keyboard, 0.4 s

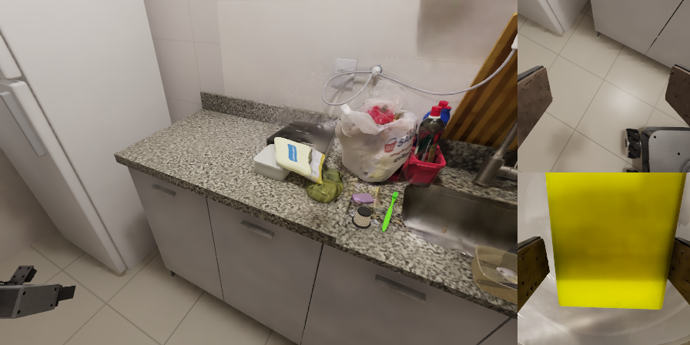R 731 682 376, 9 99 12, 66 3 -75, 78. L -460 520 286, -4 83 56, 100 3 3, 78. Base. Camera 716, 0 58 82, 100 1 0

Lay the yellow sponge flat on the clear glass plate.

R> d1 r22 w2
